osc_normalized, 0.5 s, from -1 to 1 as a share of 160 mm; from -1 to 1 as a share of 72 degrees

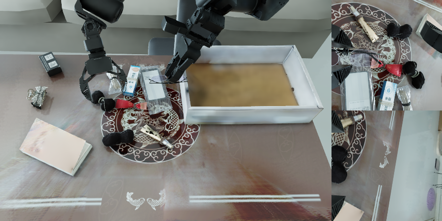R 472 -330 180, 76 24 -60, 29 -96 -1, 94. L 348 -130 167, 27 -47 -84, -96 -17 -21, 29. Camera 934 -165 864, -54 2 -84, 0 100 3

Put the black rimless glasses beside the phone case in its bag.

[0.000, 0.000, 0.000, 0.000, 0.000, 0.000, -1.00, -0.115, -0.193, -0.628, -0.002, 0.000, 0.001, 0.50]
